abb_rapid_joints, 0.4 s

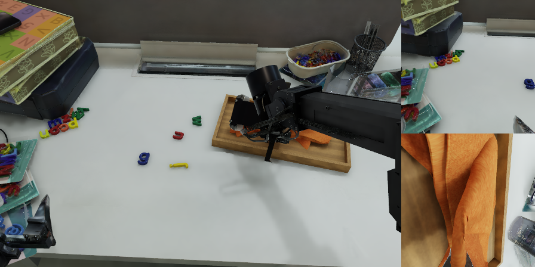R joints 24 118 86 -25 27 -56, 496 -176 71, 62 -23 -75, 72 -23 66, 9. L joints 1 3 0 -6 -2 0, 242 301 132, 98 1 -18, 2 -100 2, 88. Camera -28 -14 617, 67 2 -74, 4 -100 0
T_ROB_R: MoveAbsJ [23.8,117.8,86.4,-24.6,27.0,-56.5], vmax, fine, tool0;
T_ROB_R: g_MoveTo 8.6;
T_ROB_L: MoveAbsJ [0.5,2.7,0.0,-6.2,-2.5,-0.5], vmax, fine, tool0;
T_ROB_L: g_MoveTo 87.8;

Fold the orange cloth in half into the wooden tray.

T_ROB_R: MoveAbsJ [24.1,117.5,85.2,-23.1,27.5,-56.1], vmax, fine, tool0;
T_ROB_R: g_MoveTo 0.0;
